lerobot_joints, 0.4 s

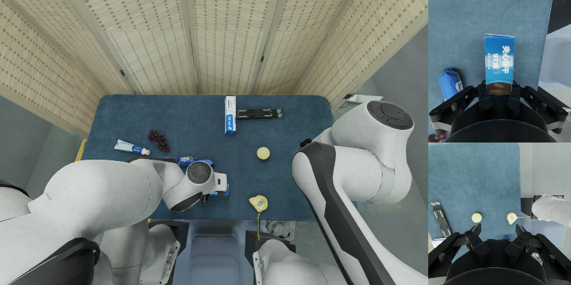R joints 0 -40 0 -155 1 112 46, 319 -245 293, -5 2 -100, -100 2 5, 85. L joints 93 6 -121 -172 20 168 -9, 244 74 46, -2 -1 -100, -99 -11 2, 49. Camera 148 16 874, 37 6 -93, 12 -99 -1
{"right_j1.pos": 0.1, "right_j2.pos": -39.6, "right_j3.pos": -0.2, "right_j4.pos": -154.8, "right_j5.pos": 1.1, "right_j6.pos": 112.2, "right_j7.pos": 45.6, "right_grip.pos": 100, "left_j1.pos": 93.0, "left_j2.pos": 6.3, "left_j3.pos": -121.4, "left_j4.pos": -172.4, "left_j5.pos": 19.6, "left_j6.pos": 167.9, "left_j7.pos": -8.6, "left_grip.pos": 58}

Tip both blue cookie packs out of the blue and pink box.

{"right_j1.pos": 0.1, "right_j2.pos": -39.6, "right_j3.pos": -0.2, "right_j4.pos": -154.8, "right_j5.pos": 1.1, "right_j6.pos": 112.2, "right_j7.pos": 45.6, "right_grip.pos": 100, "left_j1.pos": 85.5, "left_j2.pos": 0.9, "left_j3.pos": -118.4, "left_j4.pos": -172.4, "left_j5.pos": 5.6, "left_j6.pos": 171.6, "left_j7.pos": 0.3, "left_grip.pos": 58}
